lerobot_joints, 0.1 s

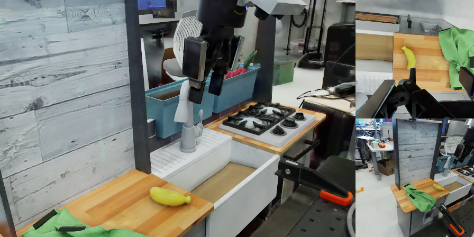R joints -1 13 -9 -140 25 158 -41, 496 -95 277, 12 8 -99, -16 99 6, 60. Camera 177 315 445, 63 -68 -38, -73 -68 0
{"j1.pos": -0.7, "j2.pos": 13.1, "j3.pos": -9.4, "j4.pos": -140.4, "j5.pos": 25.5, "j6.pos": 158.3, "j7.pos": -41.0, "grip.pos": 70}

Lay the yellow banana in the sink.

{"j1.pos": -5.7, "j2.pos": 23.4, "j3.pos": -3.7, "j4.pos": -134.1, "j5.pos": 33.0, "j6.pos": 163.8, "j7.pos": -51.9, "grip.pos": 71}
